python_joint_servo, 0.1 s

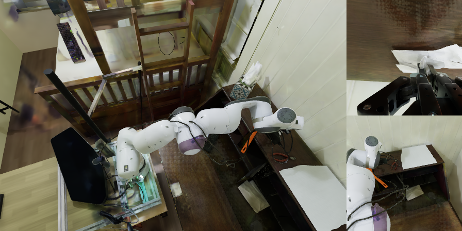R joints -11 47 2 -62 15 140 -28, 884 -126 290, 53 10 -84, -16 99 1, 9. Camera 116 -336 1182, 18 49 -85, 94 -35 0
arm.servo_j([-0.199, 0.816, 0.035, -1.076, 0.265, 2.446, -0.480])
arm.gripper.move(0.009)

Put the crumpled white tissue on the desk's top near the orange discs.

arm.servo_j([-0.225, 0.837, 0.045, -1.064, 0.269, 2.452, -0.523])
arm.gripper.move(0.000)
